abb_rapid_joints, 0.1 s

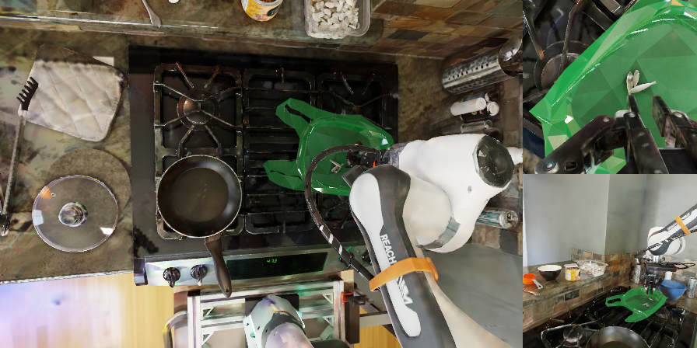R joints -23 -5 3 -136 1 130 29, 457 -157 143, -2 0 -100, 76 65 -1, 20. Camera 452 209 770, -1 -21 -98, 0 -98 21
MoveAbsJ [-22.5,-5.4,3.5,-135.8,1.2,130.2,29.2], vmax, fine, tool0;
g_MoveTo 19.9;

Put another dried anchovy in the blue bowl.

MoveAbsJ [-22.3,-5.1,3.8,-136.0,1.6,131.7,30.6], vmax, fine, tool0;
g_MoveTo 20.5;
